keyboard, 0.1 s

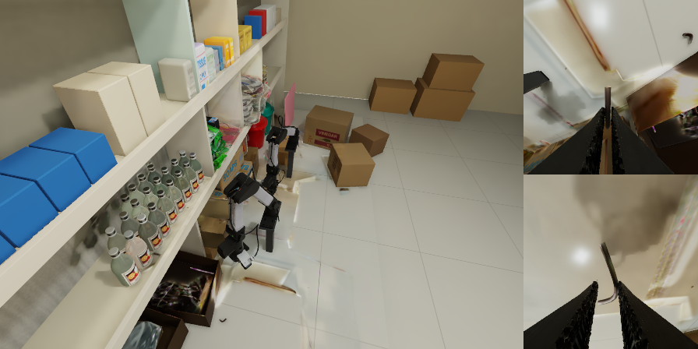R 84 1295 1356, 5 100 8, 27 -9 96, 30. L -119 1181 725, 2 100 1, -73 2 -69, 11. Camera 1370, 0 64 77, 100 0 0

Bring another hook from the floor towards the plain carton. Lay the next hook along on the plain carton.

R> d2 r9 w19 x30 L> d2 r21 w21 e4 x11
